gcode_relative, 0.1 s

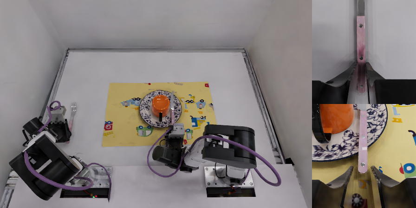R 206 -72 22, 97 -1 -25, -1 -100 1, 25. L 197 432 19, 64 2 -77, 5 -100 1, 12. Camera -111 12 851, 49 0 -87, 0 -100 0

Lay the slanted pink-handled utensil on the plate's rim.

T1 G91 G1 X-3.1 Y-4.4 Z6.1 A-0.2 B1.1 C0.2 S25.2
T2 G91 G1 X0.3 Y-1.4 Z11.9 A0.0 B0.0 C0.0 S0.0
